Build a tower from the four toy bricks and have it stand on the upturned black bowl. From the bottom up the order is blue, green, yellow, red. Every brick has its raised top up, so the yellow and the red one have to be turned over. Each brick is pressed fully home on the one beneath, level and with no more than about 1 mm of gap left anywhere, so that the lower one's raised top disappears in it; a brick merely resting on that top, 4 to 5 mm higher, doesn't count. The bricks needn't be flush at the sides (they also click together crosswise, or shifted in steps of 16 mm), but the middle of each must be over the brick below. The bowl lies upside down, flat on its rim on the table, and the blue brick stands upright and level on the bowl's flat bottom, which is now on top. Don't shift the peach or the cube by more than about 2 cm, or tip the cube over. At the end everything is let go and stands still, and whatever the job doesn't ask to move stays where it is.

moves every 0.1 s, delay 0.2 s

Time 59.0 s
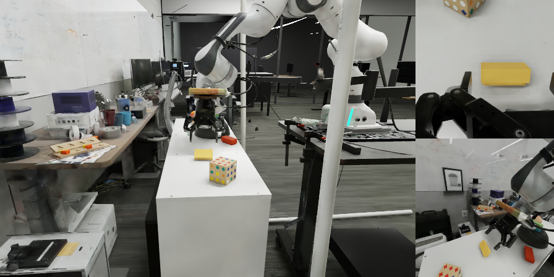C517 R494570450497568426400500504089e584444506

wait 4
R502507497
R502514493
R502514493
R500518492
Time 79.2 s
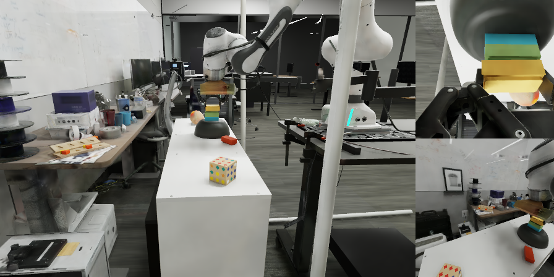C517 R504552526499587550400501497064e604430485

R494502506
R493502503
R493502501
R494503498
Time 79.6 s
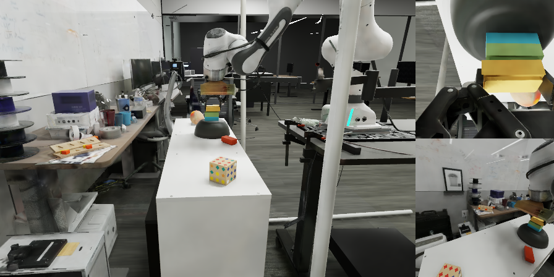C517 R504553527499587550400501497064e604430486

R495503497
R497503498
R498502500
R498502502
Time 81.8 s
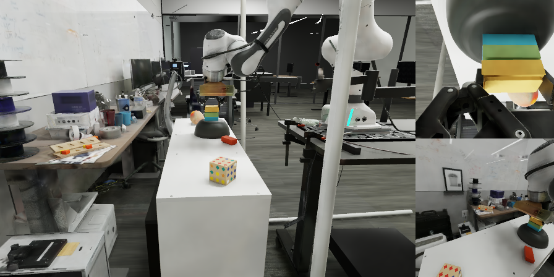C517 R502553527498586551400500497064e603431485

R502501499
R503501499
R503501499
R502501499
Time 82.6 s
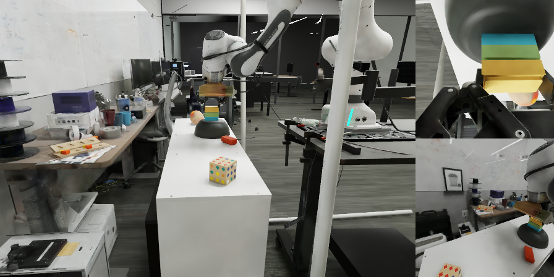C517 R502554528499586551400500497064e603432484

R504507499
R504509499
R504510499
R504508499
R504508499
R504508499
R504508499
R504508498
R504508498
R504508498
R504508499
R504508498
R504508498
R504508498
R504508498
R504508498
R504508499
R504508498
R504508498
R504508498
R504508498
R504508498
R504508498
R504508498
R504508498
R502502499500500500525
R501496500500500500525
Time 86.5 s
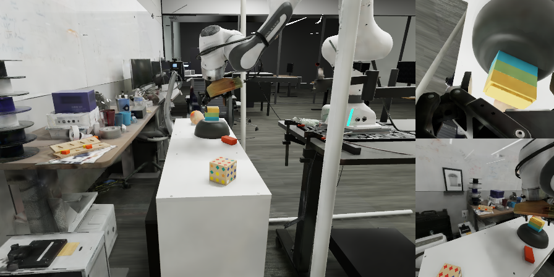C517 R507553517510587548410529466088e603431486

R500498489495479480500
R499500490496479480500
R498501490496479480500
R498501490496479480500
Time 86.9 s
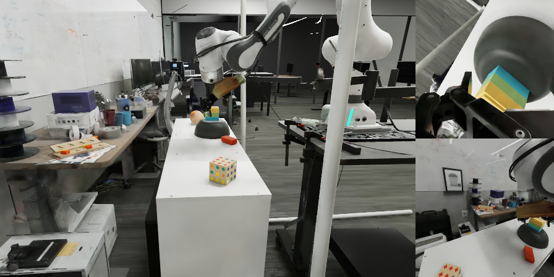C517 R510555513517587547427543447088e601432487

R497501490496479480500
R497500490495479480500
R497500490494479480500
R496499491493479480500
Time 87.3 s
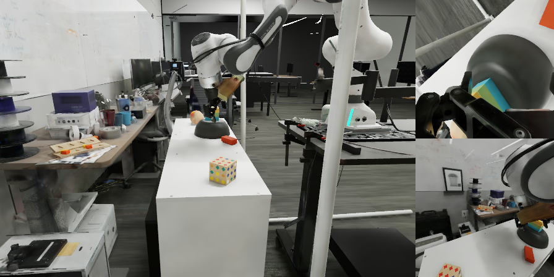C517 R512558509524585547449552432088e597436487

R496499491492480481500
R496499491490480481500
R497499490489481481500
R497499490489481481500
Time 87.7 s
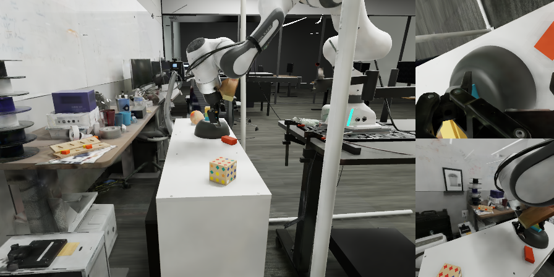C517 R514561504530583547476555420088e594440488

R497499490489481481500
R496499490488481482500
R496500490488482482500
R496499490488482481500
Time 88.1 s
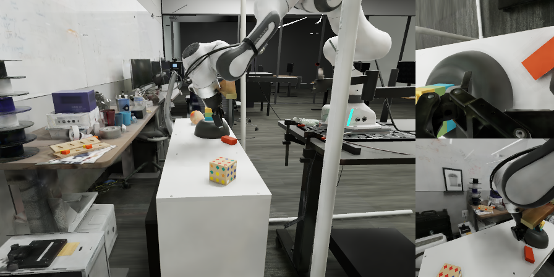C517 R516564500537581545502548412088e590444489

R496499490489482481500
R495500490489482482500
R495500490489482482500
R494500491489482483500
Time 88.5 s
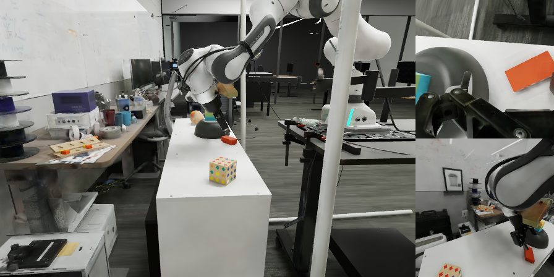C517 R518567497543579543524536410088e587448490

R492496495492487487500
R491495497493489489500
R491493498493490490500
R492493498493489490500
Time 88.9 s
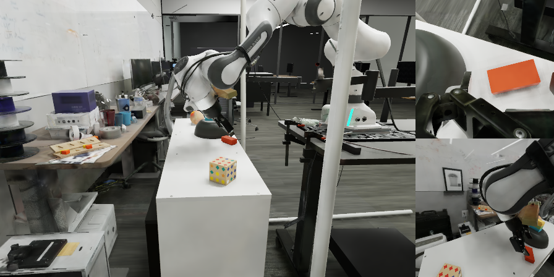C517 R520570492550575543546519413088e584455490

R491492500495491492500
R492492500495491492500
R492493501495491492500
R491492502496492493500
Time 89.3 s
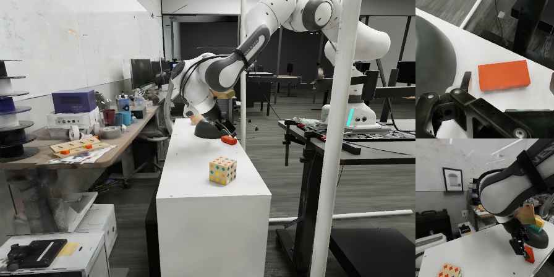C517 R521572490553573543556508417088e582460490

R490491504498494495500
R489489506500496498500
R488488507
R489486508
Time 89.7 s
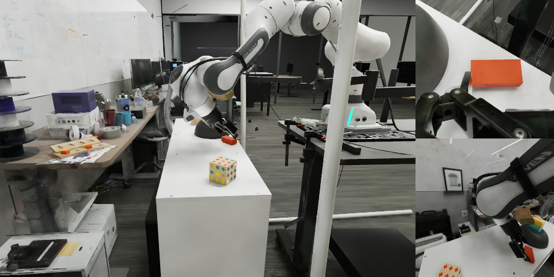C517 R522573488555571543561500421088e581463490

R489485509
R489485509
R491488508
R494492506
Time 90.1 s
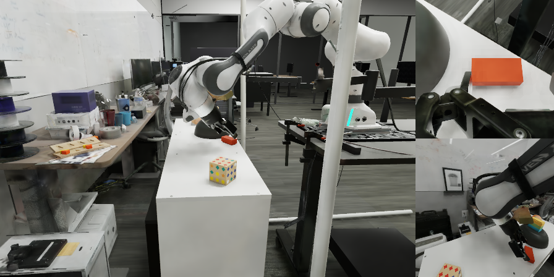C517 R521573488555571544562500422088e581464490

R498496503
hold
hold
hold
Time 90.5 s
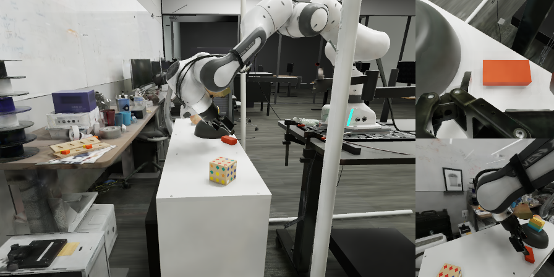C517 R519570490555571544563501422088e580464491

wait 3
R504506503
R508512505
R507512505500501500500
R506515506
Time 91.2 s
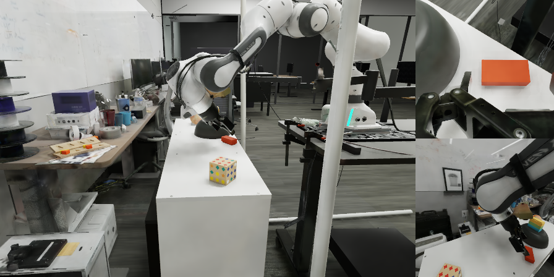C517 R519570490555571545563500422088e580464491

R504516505
R503517505
R502514504
R501513504
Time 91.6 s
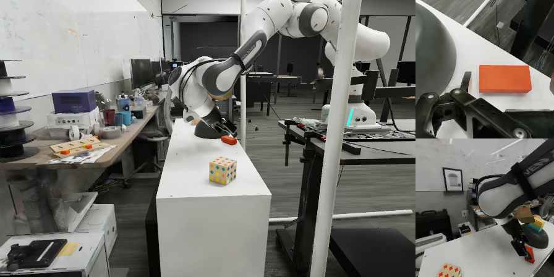C517 R522573491556569545563499422088e580464491

R500513504
R500514504
R500515504
R500514504
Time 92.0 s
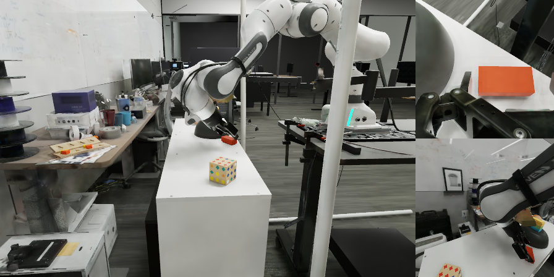C517 R523576492556569545563499422088e580464491

R499512503
R498510502
R497508502
R497507501500501503500
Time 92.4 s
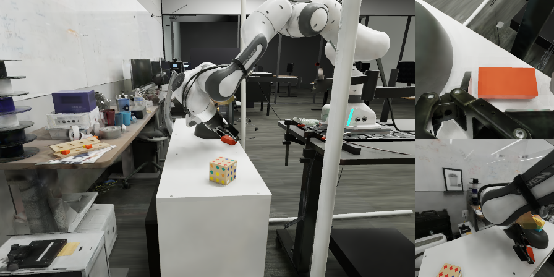C517 R524578493556569545563499422088e580464491

R498506502
R499504501
hold
hold
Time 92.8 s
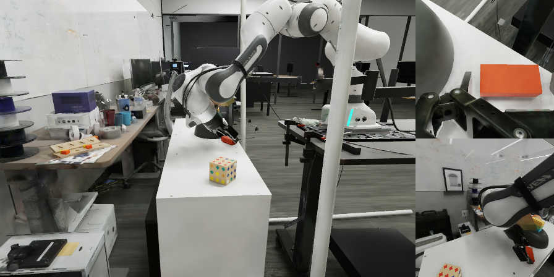C517 R523579493555571545563500422088e580464491

hold
hold
R500499499499500500460
R500499499499500500460
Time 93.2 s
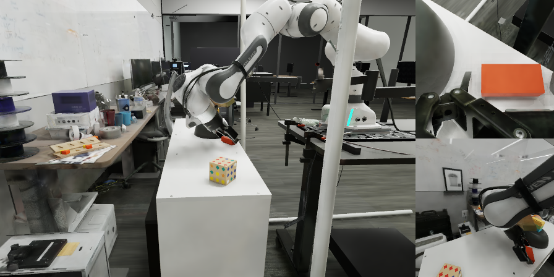C517 R523580494555571544562501422088e580464491

R500499499500500500460
R500499500500500499460
R500499500500500499460
R501499500500500499460
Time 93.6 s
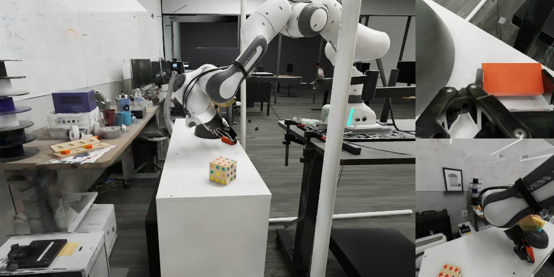C517 R523580493555571544562501422064e580464491

R501499499500500499460
hold
hold
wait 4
R499483499498500500490
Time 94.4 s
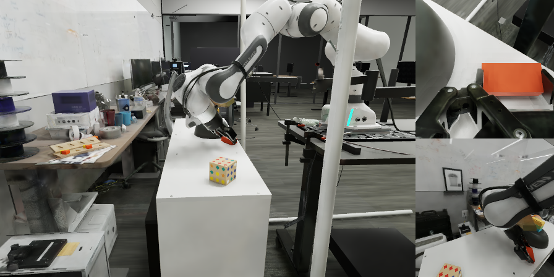C517 R523580494555571544562501422064e580464491

R497468498496499500490
R493462498488496500490
R491462497481494500490
R491468499476492500490
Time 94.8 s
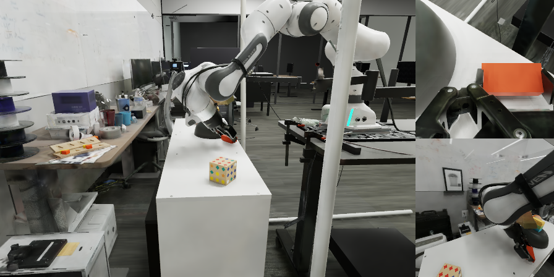C517 R522577493555571544563499422064e580462492

R490475500473491501490
R488484499472490503490
R487490497472490505490
R485495494472489506490
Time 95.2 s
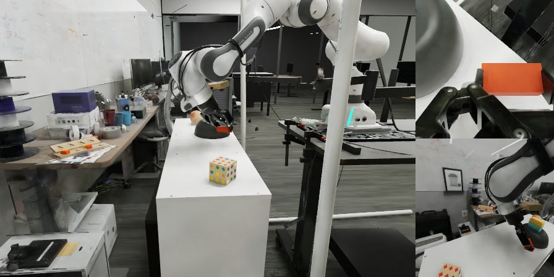C517 R517567492552579532569483430064e582454497

R483497493473488507490
R481499493474487508490
R480499493474487509490
R479499493474488509490
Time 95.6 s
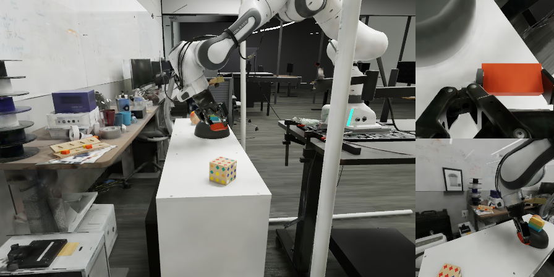C517 R511565491546587515577469444064e582448504

R479498493474488510490
R478497493474488510490
R478497493474487510490
R477497493474487510490
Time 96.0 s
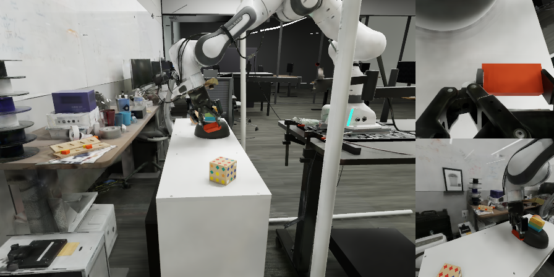C517 R504566489539592497585463463064e581447511

R476497493474488510490
R473499493474488510490
R471501492475488510490
R468504492475488511490
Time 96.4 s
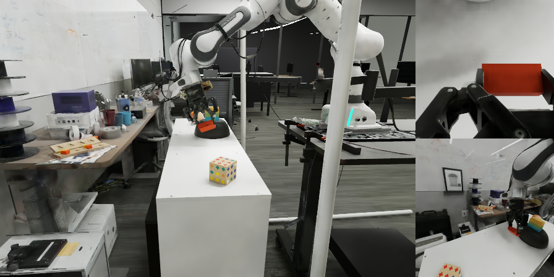C517 R498565488534592478591463484064e580447519

R466505491474488511490
R467508492474489512490
R469510493474489512490
R473514494475489513490
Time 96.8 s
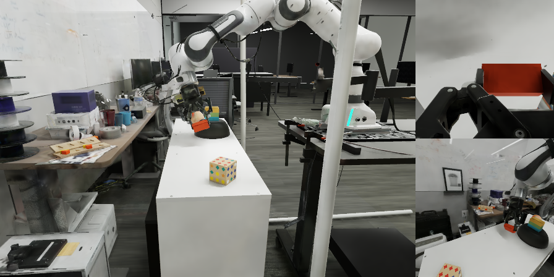C517 R492564487530588463595468502064e578452525

R476516494475490514490
R478520495477491515490
R480521496479493514490
R482517497484495512490
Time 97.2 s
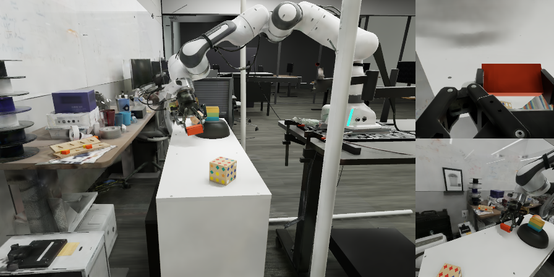C517 R486569485526579444596484521064e575462532

R484515497489498509490
R486512497494499506490
R488510497496500505490
R489508498497501504490
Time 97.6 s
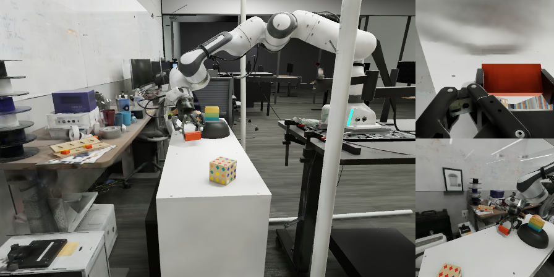C517 R484575484523572434596495528064e574470536

R490509499498501503490
R491509500499501503490
R491510500499501503490
R492508500499501503490
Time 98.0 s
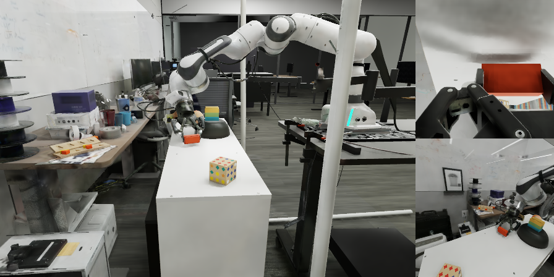C517 R483578484522570433596497529064e573474536

R492506500499501503490
R492503500500501503490
R492501500500501503490
R492501500500501503490
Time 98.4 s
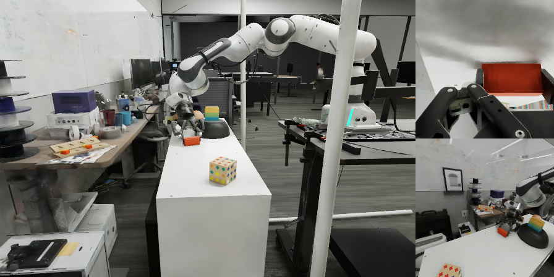C517 R483580484522570432596497529064e573476536

R492501500
R493502500
R495502500
R497502501
hold
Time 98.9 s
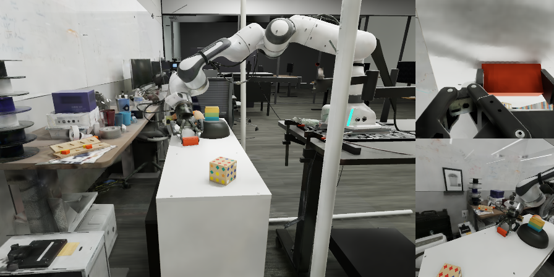C517 R481580484521570432596499528064e573477536

hold
hold
hold
hold
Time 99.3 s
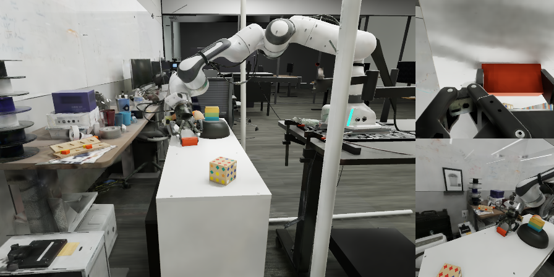C517 R480580484520570432596500528064e573477536

R501500501506499501525
R501499501511499503525
R502499501519499505525
R505496501525500506517
R509493503530500505508
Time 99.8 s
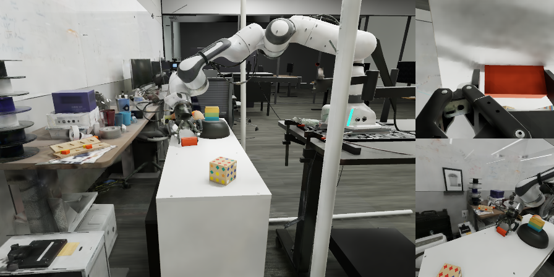C517 R479581483517573434596502528076e573476535

R512490506531500505500
R514490510532501505500
R515491513532502506500
R515491515531502506500
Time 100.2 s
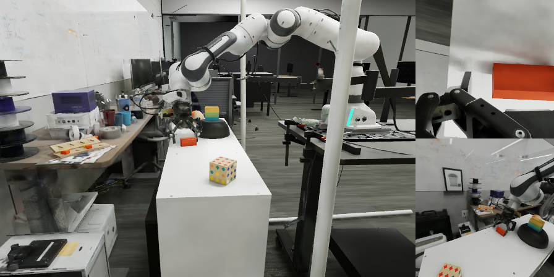C517 R477582481511588454596503529089e573467527

R514491515531502506500
R513490515530503506500
R511490514530503507500
R510491513530503508500
